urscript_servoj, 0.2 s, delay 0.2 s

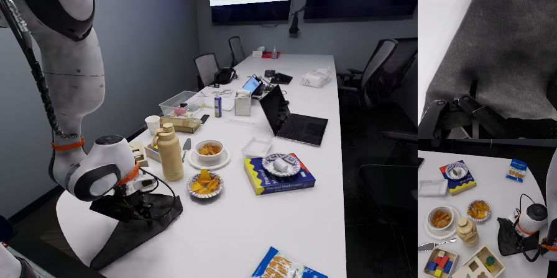R joints 3 38 9 -155 21 196 -13, 337 47 13, 2 0 -100, -3 100 0, 80. Camera 22 -399 620, 77 38 -52, 41 -91 -6
servoj([0.0590, 0.6602, 0.1520, -2.7082, 0.3676, 3.4197, -0.2243])
rq_move(21)

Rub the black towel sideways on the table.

servoj([-0.1366, 0.6785, 0.0959, -2.7103, 0.2204, 3.4096, -0.3587])
